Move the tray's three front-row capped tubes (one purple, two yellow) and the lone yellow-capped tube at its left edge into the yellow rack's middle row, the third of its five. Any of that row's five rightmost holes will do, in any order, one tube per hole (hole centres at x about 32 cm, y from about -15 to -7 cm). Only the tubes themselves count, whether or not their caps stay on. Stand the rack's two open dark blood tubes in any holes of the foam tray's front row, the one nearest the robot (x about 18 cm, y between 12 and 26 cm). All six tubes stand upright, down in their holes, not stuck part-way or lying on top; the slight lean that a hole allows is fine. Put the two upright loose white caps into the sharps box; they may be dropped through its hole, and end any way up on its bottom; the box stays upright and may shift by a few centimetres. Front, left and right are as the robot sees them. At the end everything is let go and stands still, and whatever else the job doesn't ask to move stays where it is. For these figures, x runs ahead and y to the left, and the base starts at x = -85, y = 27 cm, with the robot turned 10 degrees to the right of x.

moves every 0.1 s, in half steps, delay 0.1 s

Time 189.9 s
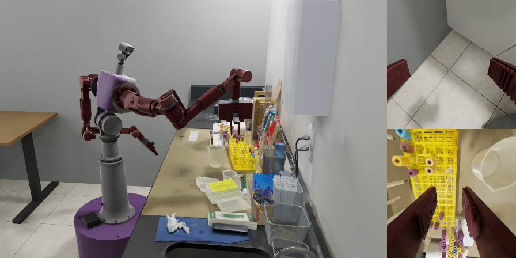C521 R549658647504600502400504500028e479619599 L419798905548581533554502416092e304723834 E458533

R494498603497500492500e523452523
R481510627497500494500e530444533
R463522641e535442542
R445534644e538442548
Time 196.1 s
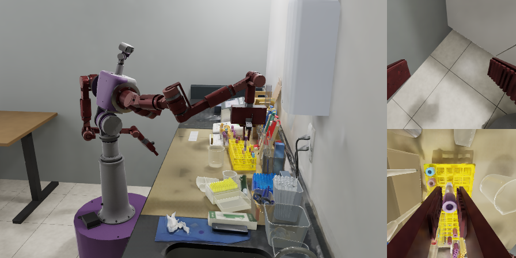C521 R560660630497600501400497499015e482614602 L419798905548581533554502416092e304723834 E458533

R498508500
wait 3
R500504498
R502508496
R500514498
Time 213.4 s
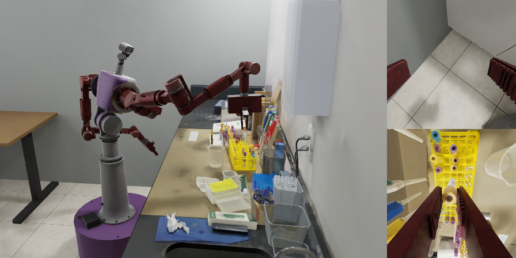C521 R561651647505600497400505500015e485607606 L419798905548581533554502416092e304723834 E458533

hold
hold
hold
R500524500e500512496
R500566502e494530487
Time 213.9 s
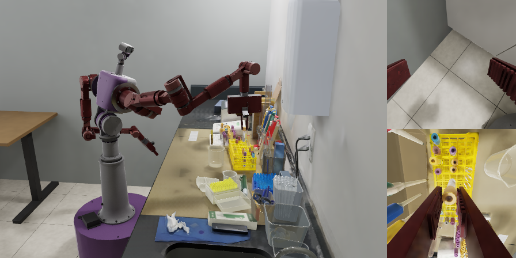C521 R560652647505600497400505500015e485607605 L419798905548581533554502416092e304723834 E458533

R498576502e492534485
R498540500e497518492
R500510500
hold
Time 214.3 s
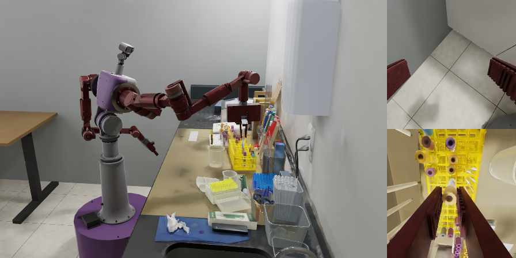C521 R560662647504600497400504499015e484612603 L419798905548581533554502416092e304723834 E458533

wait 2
R500504498
R502510496
R502514498
R500518498
R500524500
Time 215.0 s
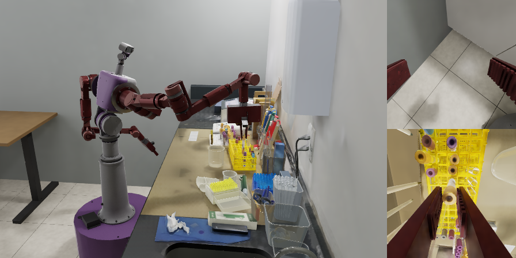C521 R560664647505600497400505499015e483613603 L419798905548581533554502416092e304723834 E458533

R500528500
R500524500
R498524500
R500526500
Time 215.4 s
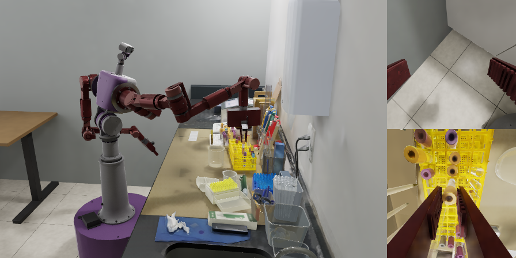C521 R560669647505600497400505499015e483614602 L419798905548581533554502416092e304723834 E458533

R500528498
R500530500
R500530500
R500530500
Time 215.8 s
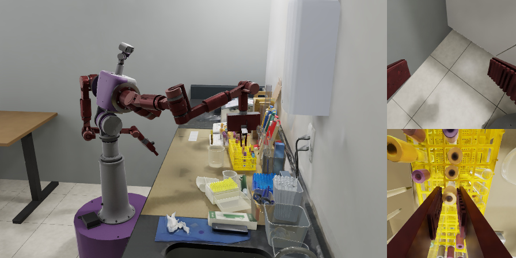C521 R560675647505600497400505499015e482616601 L419798905548581533554502416092e304723834 E458533

R498520500
R498510500
R500506500
R500506500500500500514
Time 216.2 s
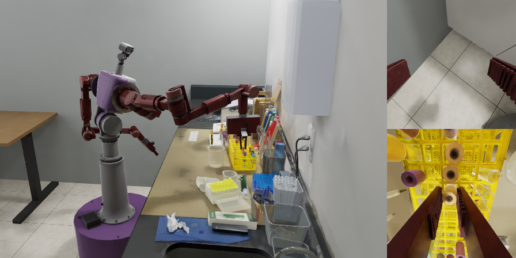C521 R560678647505600497400505499015e482617601 L419798905548581533554502416092e304723834 E458533

R500504500500500500507
hold
hold
hold
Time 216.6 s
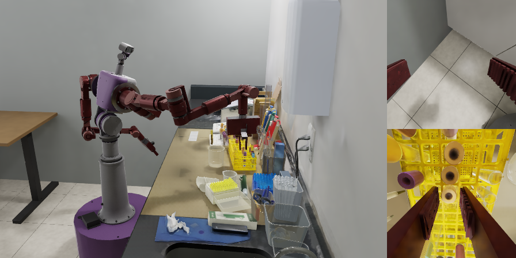C521 R560679647505600497400505499023e482617601 L419798905548581533554502416092e304723834 E458533

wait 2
R500474500
R500448500
R500446502500500500504
R500456500
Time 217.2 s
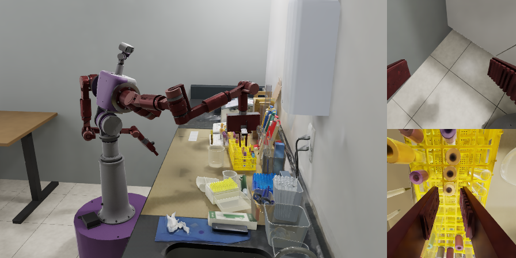C521 R560673647505600497400505499024e482615602 L419798905548581533554502416092e304723834 E458533

R491442527496486498500
R483424556492472499500
R477422575492464499500
R475428580492462497500
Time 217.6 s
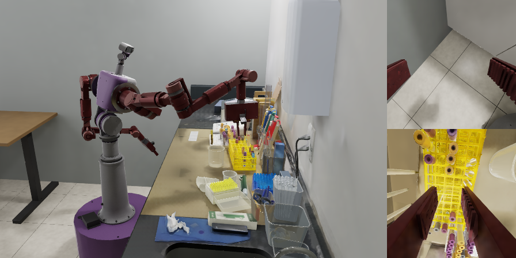C521 R557658656506600493402505483026e486607606 L419798905548581533554502416092e304723834 E458533

R474432584490462497500
R472434584490464497500
R472436586490464497500
R472436586490464497500
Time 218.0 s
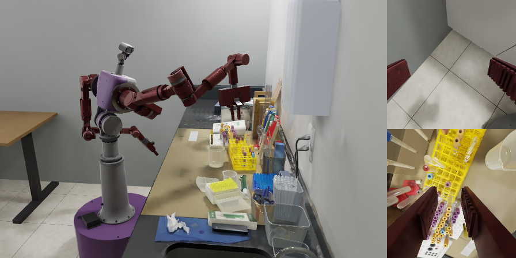C521 R552645672510599489409505460026e490598613 L419798905548581533554502416092e304723834 E458533

R484464550494478499500
R496490515498494500500
hold
hold
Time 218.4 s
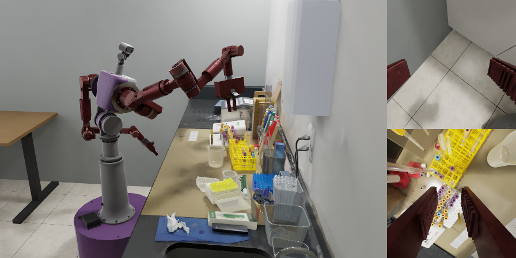C521 R549638682513598488415505447026e493591620 L418798905548581533554502416092e304723834 E458533

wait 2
R511512507500496500500e505500505
R537542526496484498500e518500520
R564582549490468497500e537502540
R580618565485456496500e549508557
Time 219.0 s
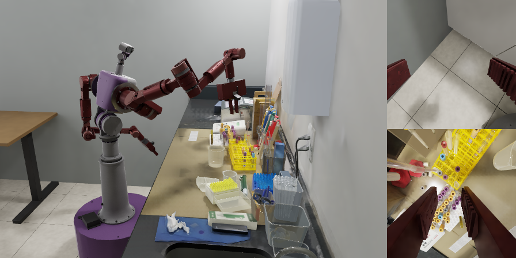C521 R554644685515598486420504440026e495592623 L418798905548581533554502416092e304723834 E458533

R585644572485448496500e556516564
R575656573486444498500e556526566
R556652566486448500500e552532564
R537628552488456501500e543530553
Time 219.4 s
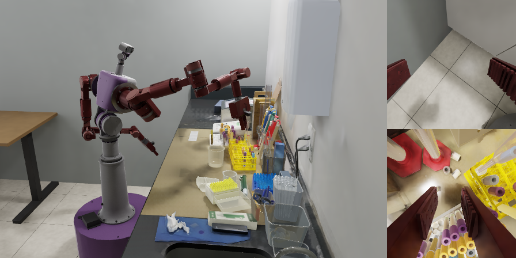C521 R571674700524596484449498414026e505595634 L419798905548581533554502416092e304723834 E458533

R520580532492472501500e526520533
R508532513498490500500e510508513
R500506504
hold
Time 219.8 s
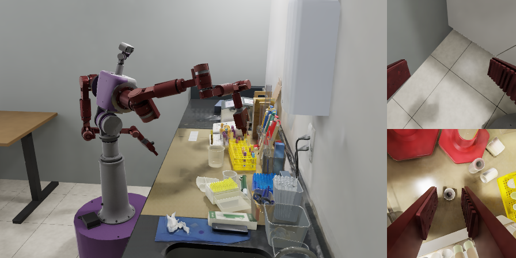C521 R575688706526595484464494407026e511599641 L418798905548581533554502416092e304723834 E458533

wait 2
R502512500
R506524499498500500500
R506528497
R505528495
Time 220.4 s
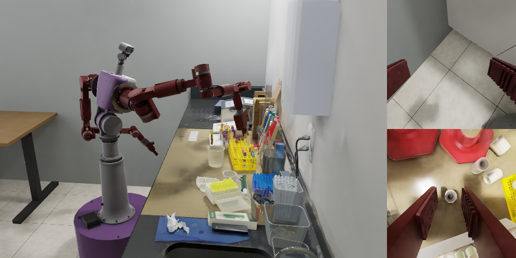C521 R576690706526595484464494407026e511599642 L418798905548581533554502416092e304723834 E458533

R506518497
R502508500
R502506500
R502504498500500500483
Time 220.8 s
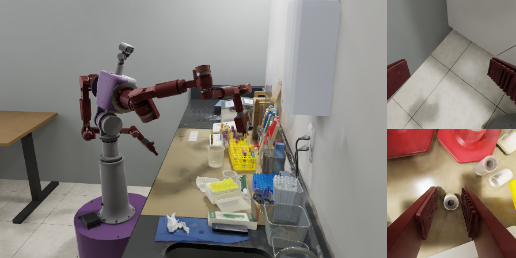C521 R576694705526595484464493407026e512600642 L418798905548581533554502416092e304723834 E458533

R500500500500500500483
R500500500500500500494
R500500500500500500495
R500500500500500500495
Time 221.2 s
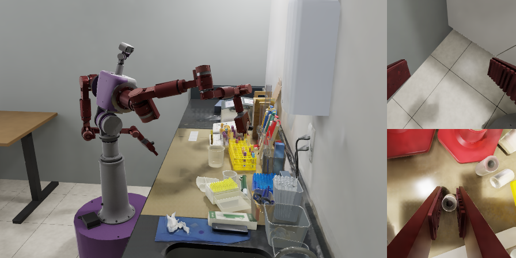C521 R577694705526595484464494407014e512600642 L418798905548581533554502416092e304723834 E458533

R500500500500500500495
R493476505500500500504
R485450510
R483430512
R481426512
R480424514
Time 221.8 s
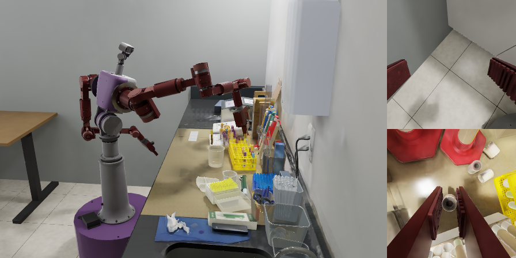C521 R574682707526595483464493407014e510596642 L418798905548581533554502416092e304723834 E458533

R480424514
R480422514
R480422514
R490414517
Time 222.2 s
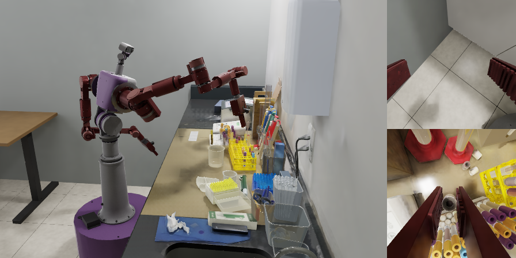C521 R570668710526595483464493407014e508591643 L418798905548581533554502416092e304723834 E458533

R499408522
R513406527
R524408529
R532412533
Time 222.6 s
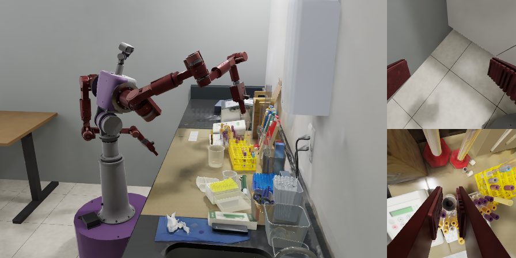C521 R571649714526595483464493407014e507585649 L418798905548581533554502416092e304723834 E458533

R536414534500500498500
R540418534
R542418533
R544420533
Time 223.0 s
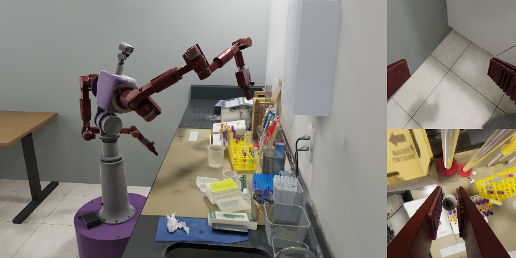C521 R579630721527595484464494407014e507579662 L418798905548581533554502416092e304723834 E458533

R546422535
R527456521
R505490507
hold
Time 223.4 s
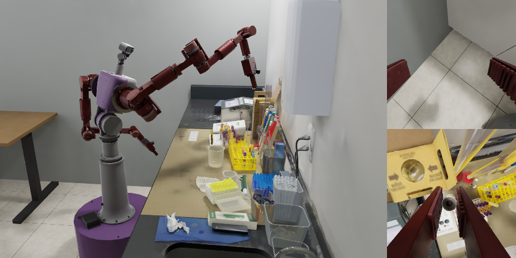C521 R586617727528595484465494407014e507575678 L418798905548581533554502416092e304723834 E458533

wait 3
R526520519502496496500e507510511
R586566561505490487500e523534546
R621602589504486481500e533556573
R595590571502488484500e526550561
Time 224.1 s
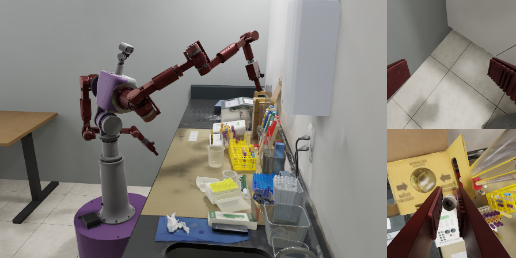C521 R598626733534593487468498405014e509579682 L419798905548581533554502416092e304723834 E458533

R540544533501494494500e511522525
R509510507
hold
hold
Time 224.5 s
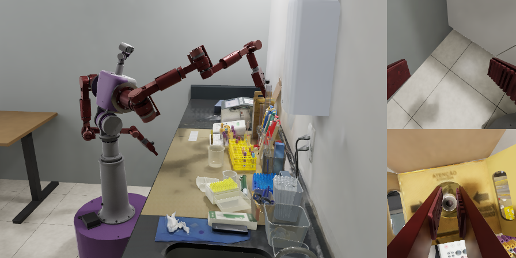C521 R606635741539592489472500404014e512584689 L418798905548581533554502416092e304723834 E458533

hold
R493500493e500498486
R479502476e503498453
R463502458e505500423
R454500447e502504409
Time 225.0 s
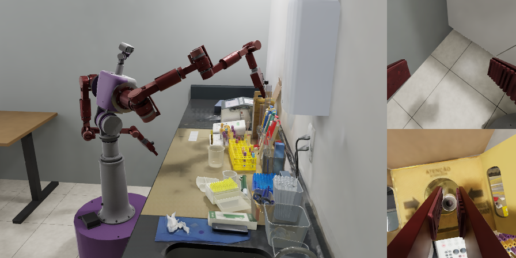C521 R603635738539592489473500404014e512584683 L418798905548581533554502416092e304723834 E458533

R456496451e498506416
R470494465e498504444
R488496485e499502476
R498500496
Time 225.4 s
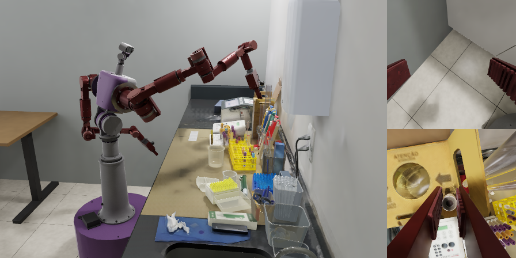C521 R596635729539592489472500404014e512585668 L418798905548581533554502416092e304723834 E458533

hold
hold
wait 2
R509498507e501498512
R527498525e503498546
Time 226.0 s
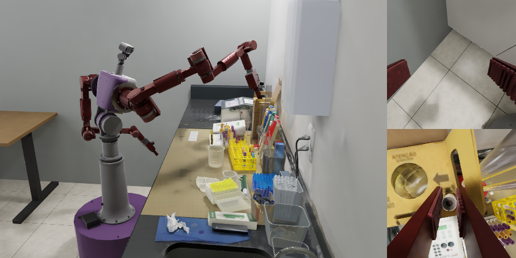C521 R596635729539592489472500404014e512585669 L418798905548581533554502416092e304723834 E458533

R546496545e506500580
R549500556e504504600
R541504553e499508593
R525504537e498506563
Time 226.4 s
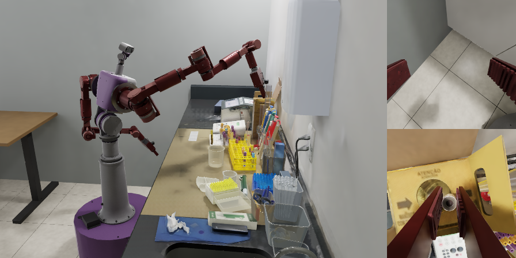C521 R604634737539592489472500404014e513585683 L419798905548581533554502416092e304723834 E458533

R508504517e499502526
R500500504
hold
hold
